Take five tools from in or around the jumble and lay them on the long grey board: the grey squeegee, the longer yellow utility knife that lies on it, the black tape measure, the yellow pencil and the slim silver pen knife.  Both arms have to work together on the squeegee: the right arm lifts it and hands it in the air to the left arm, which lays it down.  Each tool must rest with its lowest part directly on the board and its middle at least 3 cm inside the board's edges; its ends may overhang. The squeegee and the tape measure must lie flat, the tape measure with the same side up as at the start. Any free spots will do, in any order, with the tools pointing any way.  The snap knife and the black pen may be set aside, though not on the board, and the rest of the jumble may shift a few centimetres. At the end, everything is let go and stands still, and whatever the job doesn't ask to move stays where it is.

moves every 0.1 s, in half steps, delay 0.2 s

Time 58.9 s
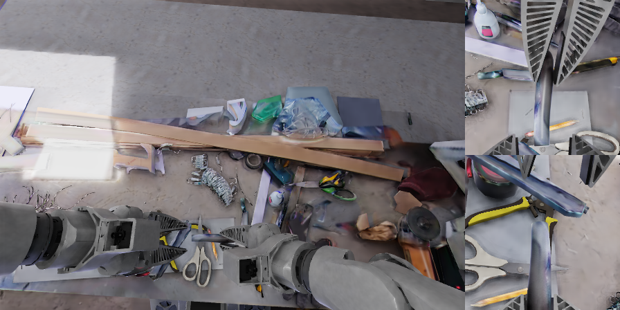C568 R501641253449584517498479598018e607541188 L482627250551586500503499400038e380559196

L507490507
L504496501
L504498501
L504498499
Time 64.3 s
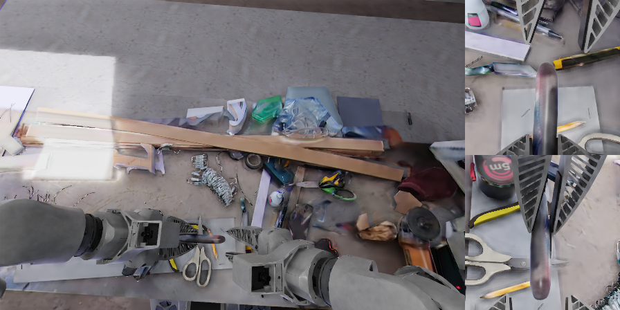C568 R508634250451584522513482598039e611542181 L476643251551586500499500400017e377558192

R524516499494550501495 L375522486500512500490
R525518497492548501495 L373524484500512500490
R525522495492546501495 L381524483500512500490
R523520497494548501500 L387524484500512500490
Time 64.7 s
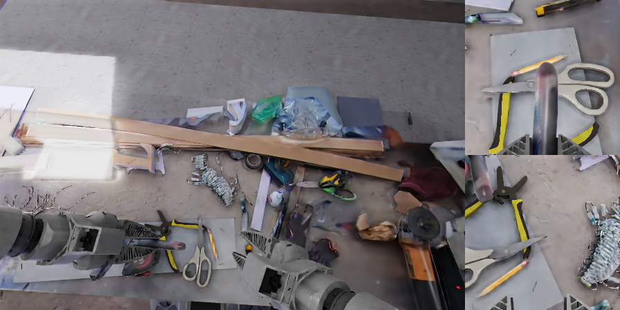C568 R513637249459585534547487587034e613544178 L452647247551586495490500400017e369555180

R520518499494548503500 L403520486500510500490
R518518498494548503500 L417518488500508500490
R519522496492548503495 L433514490500508500490
R519524492492548503495 L443514491500506502490
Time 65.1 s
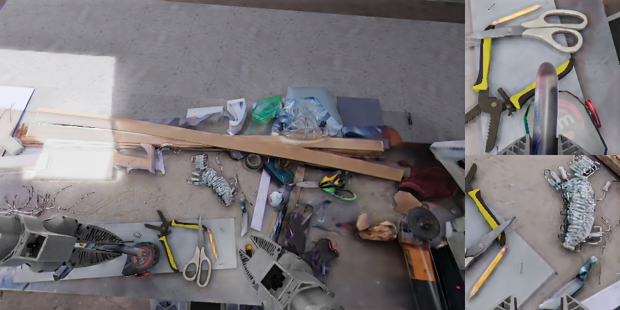C568 R518641249472586543575493565031e612545179 L433650245551586491483500401017e367554174

R519526492492548503500 L452506496502504502490
R519526492492548503500 L455496502504504501490
R519526492492548503496 L457496503502506500490
R517522494492548503500 L461494505504506499490
